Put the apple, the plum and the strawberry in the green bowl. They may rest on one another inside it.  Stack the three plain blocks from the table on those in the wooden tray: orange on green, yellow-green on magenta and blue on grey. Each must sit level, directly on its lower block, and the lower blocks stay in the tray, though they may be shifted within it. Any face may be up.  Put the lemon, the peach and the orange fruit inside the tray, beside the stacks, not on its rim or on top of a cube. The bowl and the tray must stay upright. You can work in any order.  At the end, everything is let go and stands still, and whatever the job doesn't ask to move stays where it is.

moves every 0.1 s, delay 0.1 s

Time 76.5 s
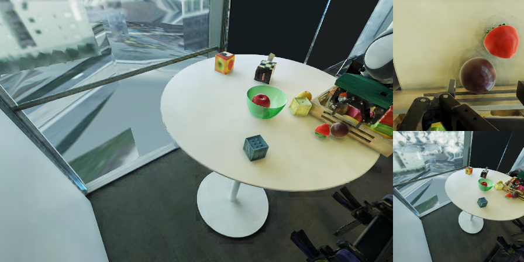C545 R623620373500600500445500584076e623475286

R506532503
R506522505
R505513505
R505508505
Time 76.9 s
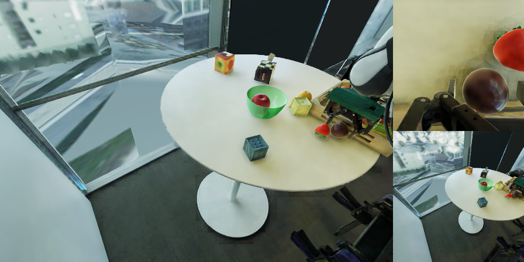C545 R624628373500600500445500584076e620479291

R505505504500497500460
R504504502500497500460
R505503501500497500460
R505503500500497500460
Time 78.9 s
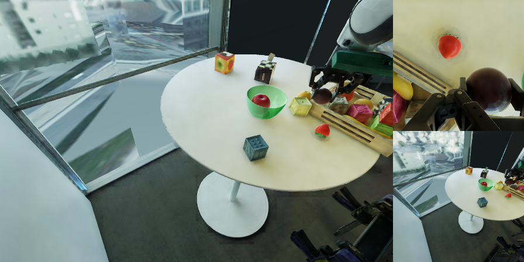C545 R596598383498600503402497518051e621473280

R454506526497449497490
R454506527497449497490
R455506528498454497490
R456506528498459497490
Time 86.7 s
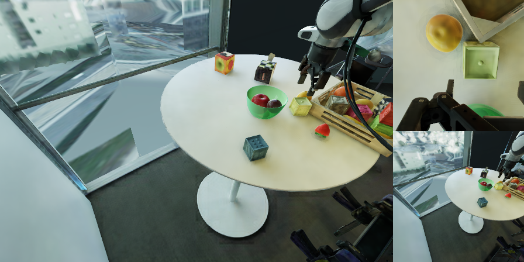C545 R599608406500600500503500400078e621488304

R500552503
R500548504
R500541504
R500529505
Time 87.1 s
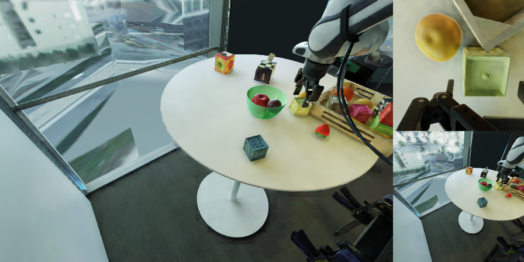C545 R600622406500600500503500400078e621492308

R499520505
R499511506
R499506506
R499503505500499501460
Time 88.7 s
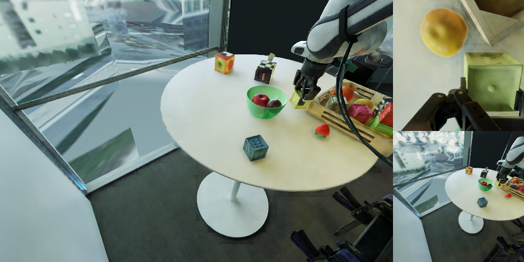C545 R598613407500600502504502400050e622489305

R557427481497507500490
R579450474497510500490
R590471467497511501490
R590488463497511502490
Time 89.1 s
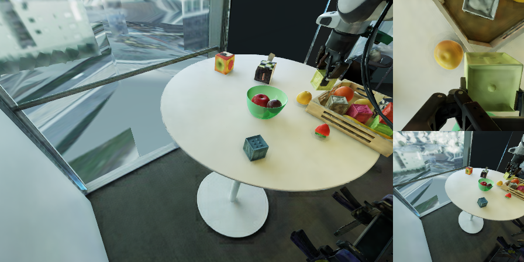C545 R618594406502600503496503400050e627481296

R584496462497510502490
R569498466498508503490
R556497472499507503490
R538496479500505503490
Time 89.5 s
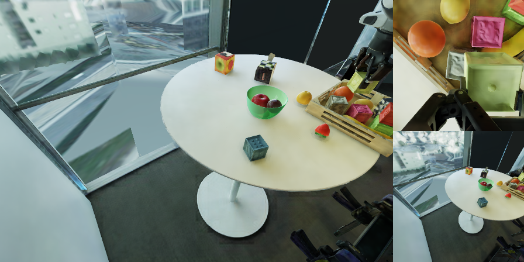C545 R644594397503600499486500401050e633477291

R525496485501503503490
R511496490501502503490
R502497494501501503490
R498497496501501503490
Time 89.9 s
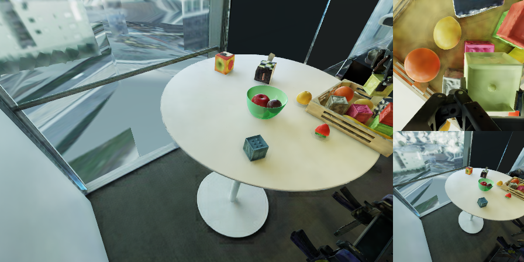C545 R651594394503600499484499401050e635476289

R497497497501500503490
R497497497501500503490
R497496497501500503490
R498497497
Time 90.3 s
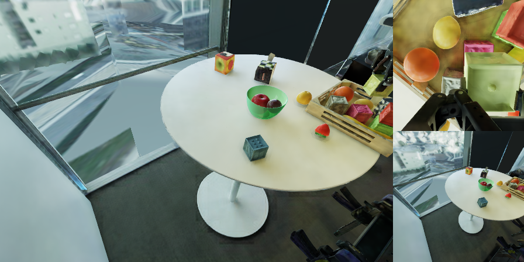C545 R650594394501600499484499401050e635476289

R500497497
R501498498
hold
hold
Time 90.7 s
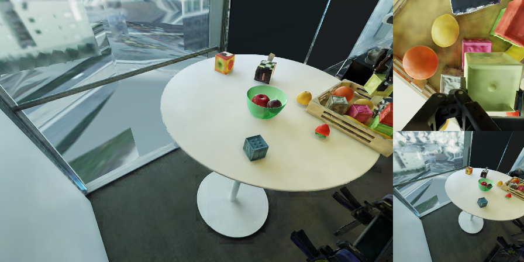C545 R650593393500600500484500401050e635476288

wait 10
R500508502
R500515504
R500531504
R501544504
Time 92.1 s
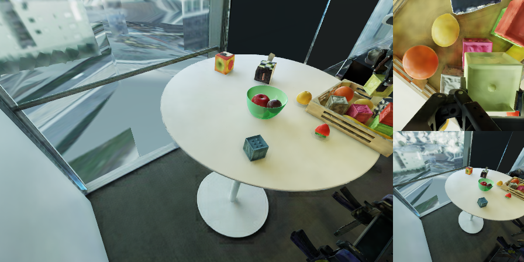C545 R650595394500600500484500401050e635476289

R501546503
R501542503
R501531503
R501522503
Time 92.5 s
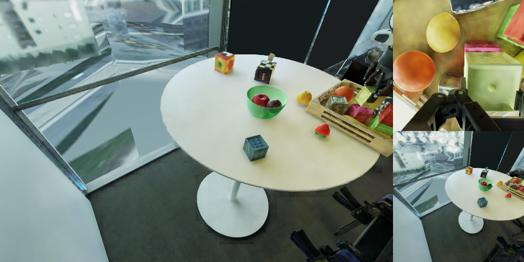C545 R650608394500600500484500401050e635479294

R500512502
R500506502
R500502501500500500525
R500501500500500500525
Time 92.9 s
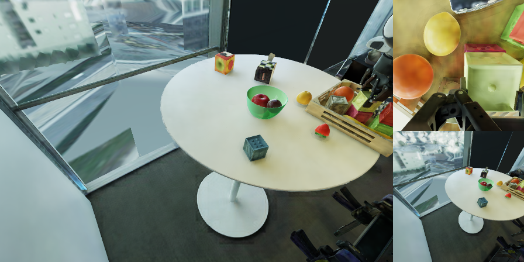C545 R650611394500600500483500401050e635481296

R500500498500500500525
R500500497500500500518
R499494496500500500509
R499487494
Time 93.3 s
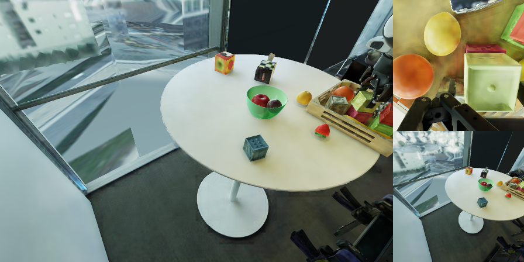C545 R650611394500600500483500401075e635481296

R499470494
R499455494
R481450483499511500500
R464450473498522500500
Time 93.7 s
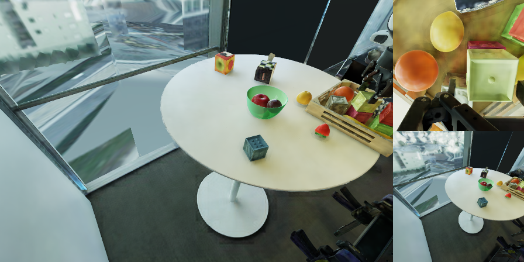C545 R649603395499600502482502402075e635478292

R448464465497535500495
R439478459497542499495
R440491456496546499500
R444499455496548498500
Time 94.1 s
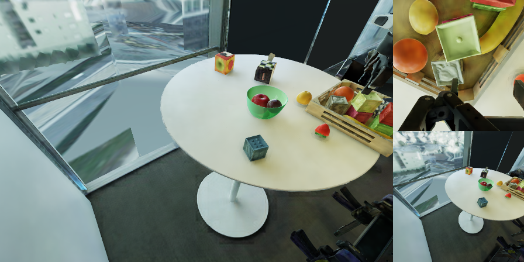C545 R632594388498600502448500414069e632473282

R449509458497550498500
R453516461498550497500
R460527468500546497500
R466535472500541497500
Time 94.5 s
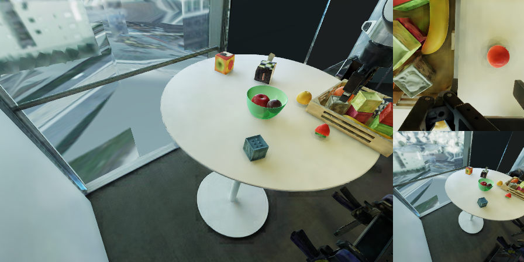C545 R616598378498600499414498448069e629471277

R478533480500531497500
R488529486500522498500
R496519494500514498500
R500511498500508498500
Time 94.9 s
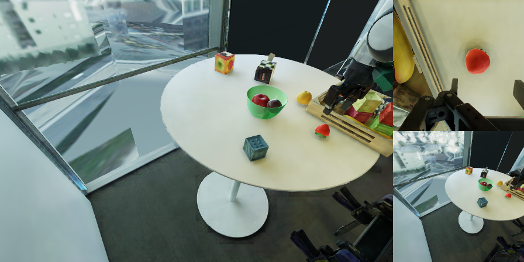C545 R610607372498600500404498471069e627471277

R501505500500505498500
R500502500500503498500
R500502500500503498500
R500502500500502498500
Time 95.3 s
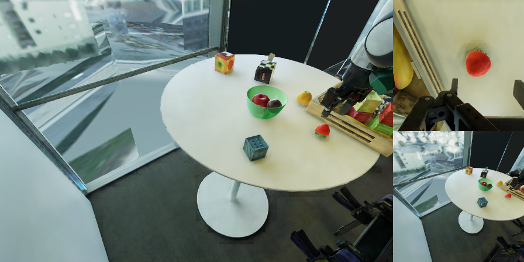C545 R610607372498600500404498474069e627472278

R501502500
R501502500
R502502500
R502502500
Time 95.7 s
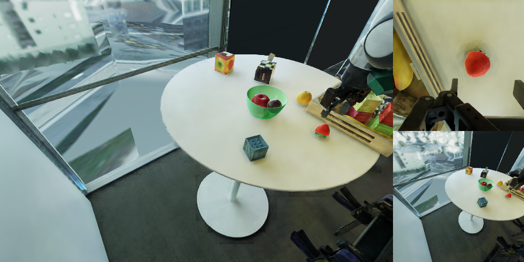C545 R610608372500600500403500475069e626472278

R502501500
hold
hold
hold
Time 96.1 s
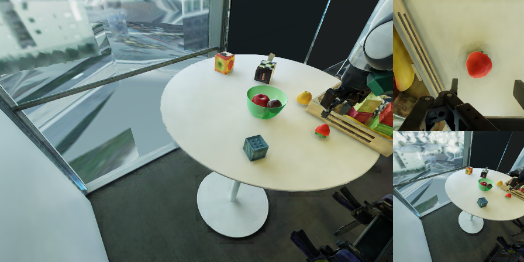C545 R610608372500600500403500475069e626472279

hold
R500507501
R500515502
R499533502
R499548503
R499554502
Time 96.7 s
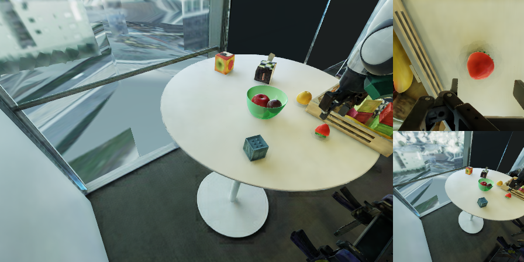C545 R610614373500600501403501475069e625474283

R498554502
R498543502
R496530503
R495516504
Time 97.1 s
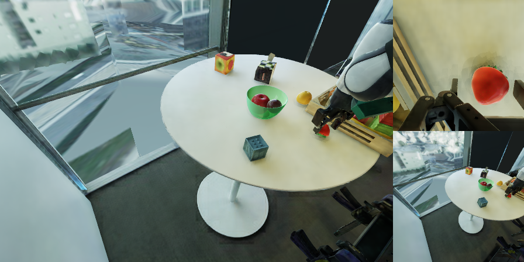C545 R611628372502600501403502475069e623478291

R494506506
R494500505499500502460
R494498504499500502460
R494498502499500502460
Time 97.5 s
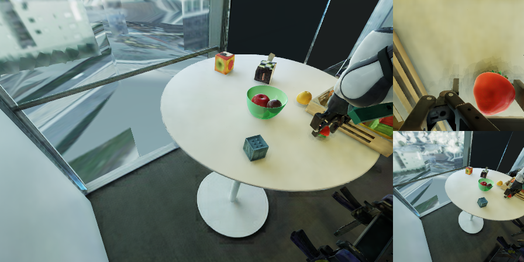C545 R611630372502600501403502475057e622480294

R495499501499500502460
R495499500499500502460
R495498499499500502460
R496491498499500502460
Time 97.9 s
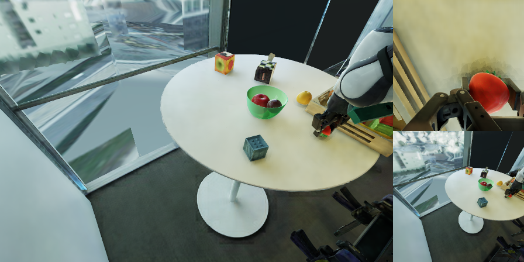C545 R611630372502600501403502475047e622480293

R496483496
R495466497
R495451497
R489431503498510502490
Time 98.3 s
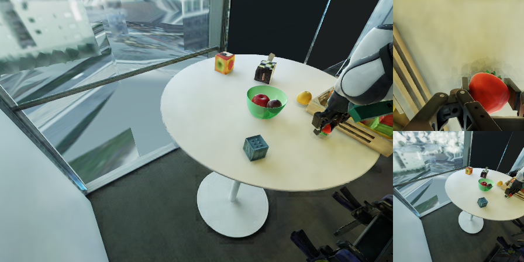C545 R610626373501600502403502475047e623478290

R483417509498519502490
R469420524498531501490
R457430535498539501490
R448453544497544500490
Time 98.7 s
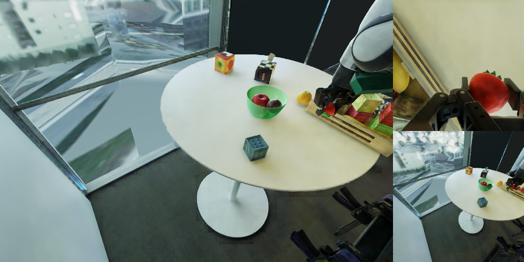C545 R603604380500600503400500500047e623474283

R445474550497546500490
R444492556496546500490
R443503560496546500490
R447508558495540500490
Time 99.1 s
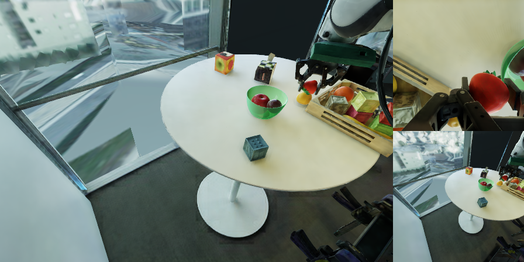C545 R587596393500600504410498544047e618477287

R451508554495534500490
R461505542495524501490
R470503532496517501490
R481500520496510501490
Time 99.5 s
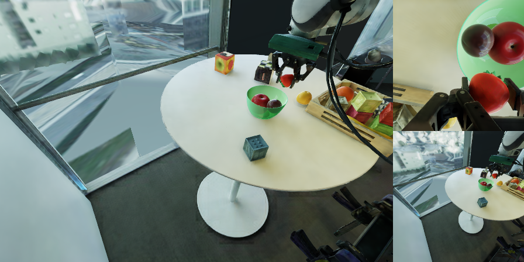C545 R575598406502600504426499568047e610486297

R489498510496506502490
R493497503496503502490
R495497500496502502490
R495497498495502502490
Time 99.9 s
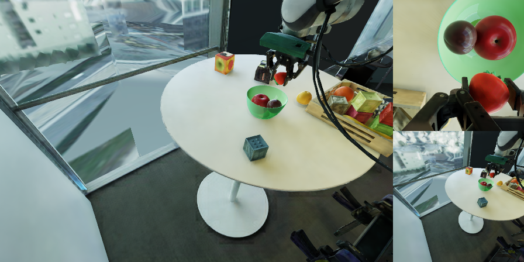C545 R573598410502600504429499570047e608489300

R495497497495502502490
R496498498496501502490
R497499499
R499501500
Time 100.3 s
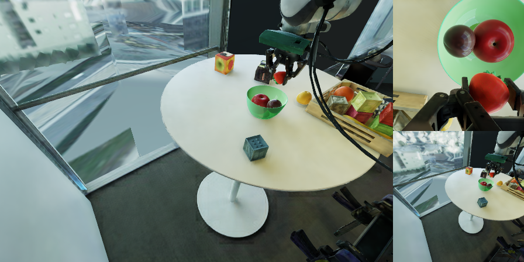C545 R572597409500600500430500572047e608490301

hold
hold
hold
hold
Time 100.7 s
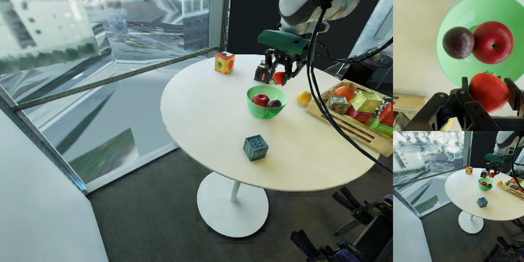C545 R571598409500600499431501572047e608490302

hold
hold
hold
hold
hold
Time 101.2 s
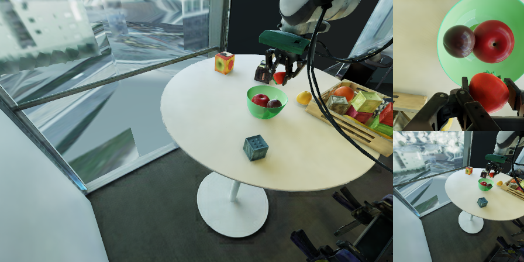C545 R572598409500600499430501571047e608490302

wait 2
R499505500
R498512501
R497525502
R497537503
R497539504
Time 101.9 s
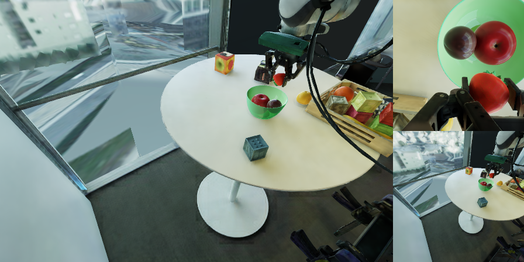C545 R572601408500600498430502571047e607492303

R497537505
R497529505
R497522505
R497514504
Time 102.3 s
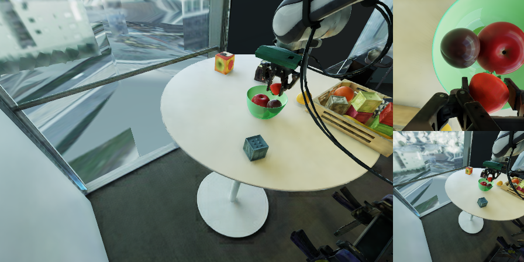C545 R572611409501600497430502571047e606495305

R497508504
R498504503503500501514
R498503502503500501512
R499503501503500501512
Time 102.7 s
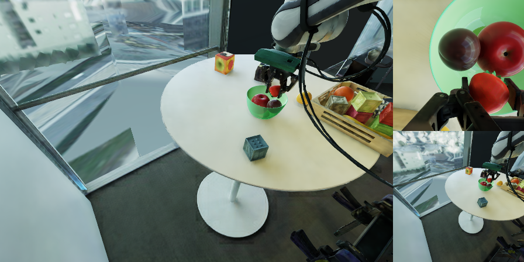C545 R572612409501600498430502571052e605496306

R500503499502500501506
R500496497
R501489496
R500472493502498500500
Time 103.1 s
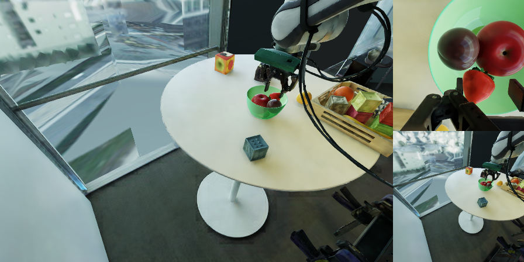C545 R572612409501600498430502571059e606495305

R498457490502497500500
R489451468501486500500
R479451446501475499500
R471467424500464498522
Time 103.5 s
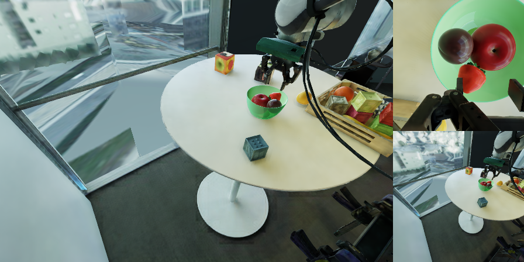C545 R568600407498600500423499564059e607490300

R468482410501457498522
R470494404501453498519
R473501406502452498510
R476508410503453499500
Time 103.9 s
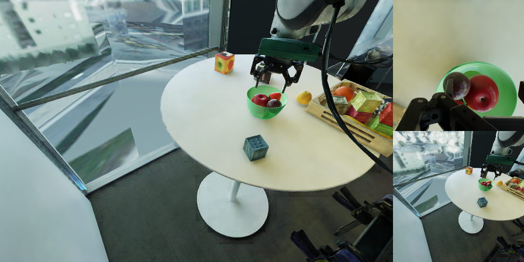C545 R555595382499600497403500524080e609480288

R476513414504453499500
R481520426504460500500
R485525437505467500500
R493524456505477500500
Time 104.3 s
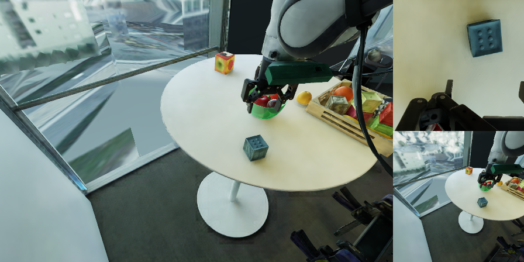C545 R545600359500600496402499483080e610476280

R498521470505484500500
R503513484504490500500
R504506493504494500500
R504501497504497500500
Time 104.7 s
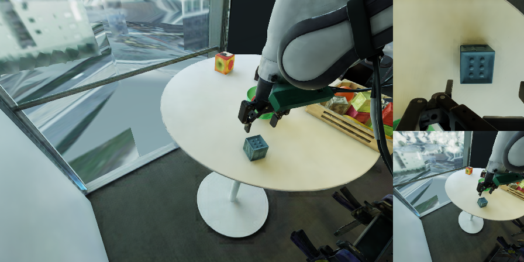C545 R544605352500600496404499471080e610475278

R504499499504498500500
R504499499504498500500
R504499499504498500500
R504499498503499500500
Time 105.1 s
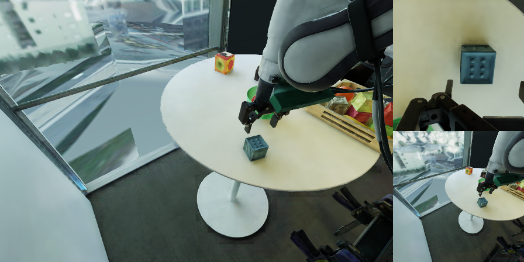C545 R544605352500600498405499469080e610475277

R503499497
R501499498
hold
hold
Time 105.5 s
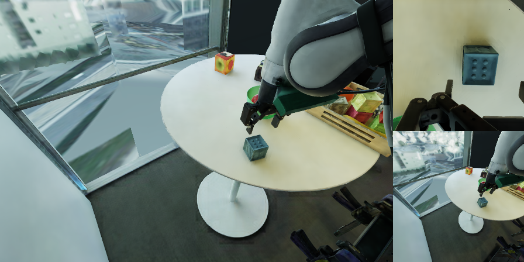C545 R545605352500600500405500468080e611474276

hold
hold
R500501501
R500501501
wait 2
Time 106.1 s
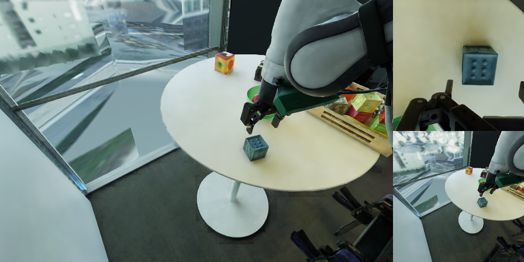C545 R545605352500600500405500469080e611474276

hold
R499507502
R498512503
R497524503
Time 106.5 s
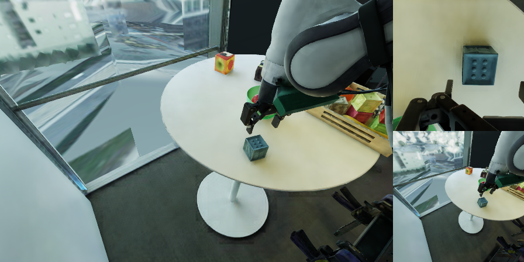C545 R545605352500600500405500469080e610474277

R497536504
R497546503
R498553503
R498548502
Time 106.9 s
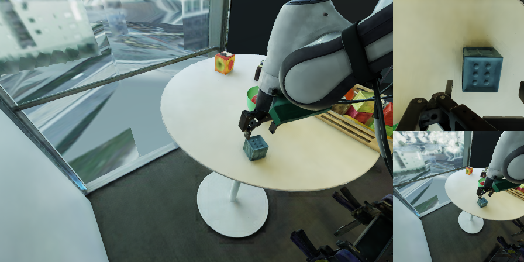C545 R545615352500600500405500469080e607477281

R498541502
R498529503
R497520503
R497512504
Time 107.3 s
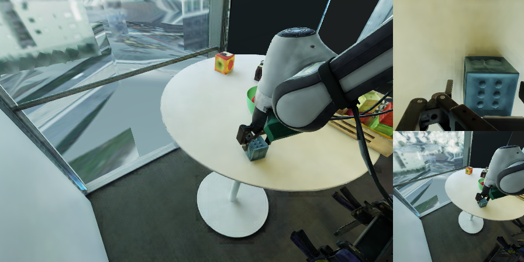C545 R545626351500600500405500469080e603481286

R497506504
R497503504500500500460
R498502504500500500460
R498502503500500500460
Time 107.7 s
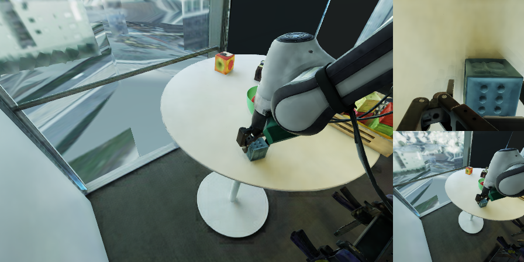C545 R545627351500600500405500469068e603482287

R498502503500500500460
R499502502500500500460
R499502501500500500460
R500495500500500500460
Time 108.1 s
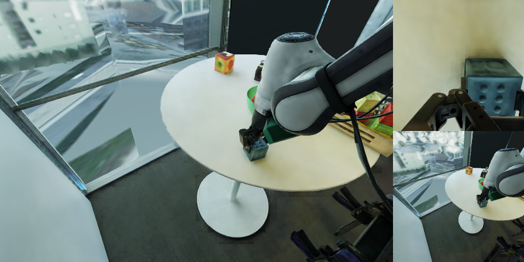C545 R545627351500600500405500469050e603482287

R501488499500500500460
R502473499
R503458499
R512439503499497499490
